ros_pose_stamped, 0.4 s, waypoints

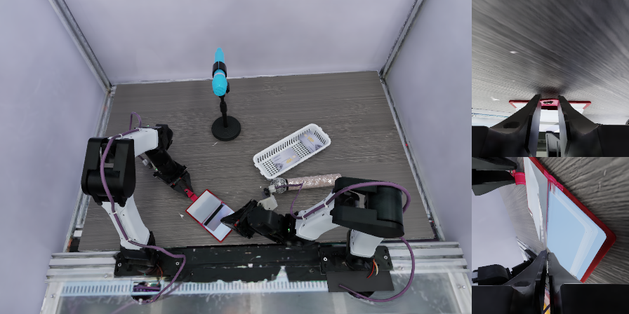R 118 70 41, 53 68 -50, -30 -40 -87, 1. L 232 208 13, -23 -24 -94, 75 -66 -1, 19. Camera -196 -2 953, 51 4 -86, -1 -100 -5
right_pose: {position: {x: 0.1175, y: 0.0701, z: 0.0414}, orientation: {x: -0.821, y: 0.277, z: -0.164, w: 0.472}}
right_gripper: {position: 0.0007}
left_pose: {position: {x: 0.2318, y: 0.2077, z: 0.0132}, orientation: {x: 0.899, y: 0.404, z: -0.155, w: 0.066}}
left_gripper: {position: 0.0194}

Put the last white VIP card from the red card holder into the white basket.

right_pose: {position: {x: 0.1066, y: 0.0466, z: 0.0377}, orientation: {x: -0.825, y: 0.288, z: -0.170, w: 0.456}}
right_gripper: {position: 0.0000}
left_gripper: {position: 0.0000}
